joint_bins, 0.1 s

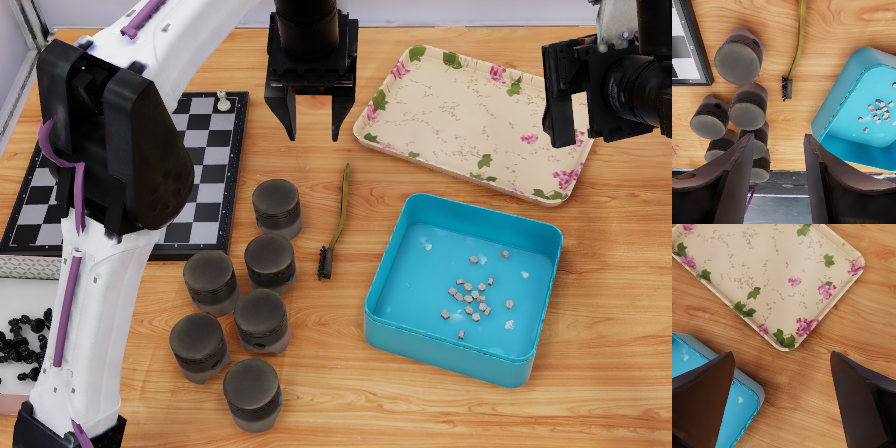R joints 18 77 57 -15 0 0, 375 -188 182, 79 25 -56, 30 -95 1, 78. L joints -30 125 134 -90 -6 -30, 358 98 178, 17 2 -98, 1 -100 -2, 39. Camera -245 9 765, 62 8 -78, 6 -100 -5

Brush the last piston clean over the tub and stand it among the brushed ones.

128 128 128 128 128 128 231 128 128 128 128 128 128 117
